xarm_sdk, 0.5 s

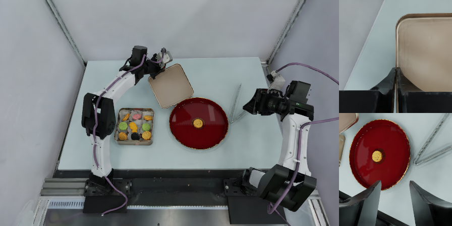R 284 -310 233, 68 43 -59, 24 -90 -37, 46. L 539 62 187, 55 -69 -47, -84 -43 -35, 2. Camera -175 0 967, 51 3 -86, 1 -100 -3
right.set_servo_cartesian([284.1, -310.4, 232.8, -148.0, -45.6, -8.9])
right.set_gripper_position(463)
left.set_servo_cartesian([539.4, 61.9, 187.4, -143.5, -54.3, -94.0])
left.set_gripper_position(20)

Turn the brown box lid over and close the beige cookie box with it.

right.set_servo_cartesian([286.3, -260.6, 244.0, -130.3, -48.9, -9.6])
right.set_gripper_position(460)
left.set_servo_cartesian([489.1, -0.8, 251.2, -123.1, -49.7, -125.6])
left.set_gripper_position(0)
